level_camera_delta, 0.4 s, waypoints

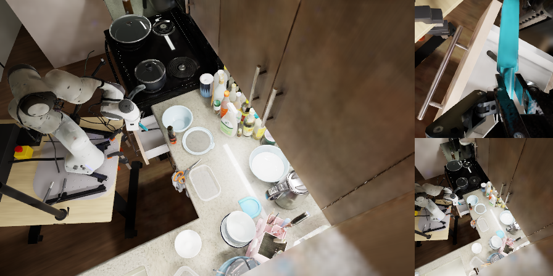R -419 1372 841, -10 94 32, 62 -19 76, 19. Camera 1432, 0 88 47, 100 0 0

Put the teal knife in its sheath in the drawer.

R532601497507493482481
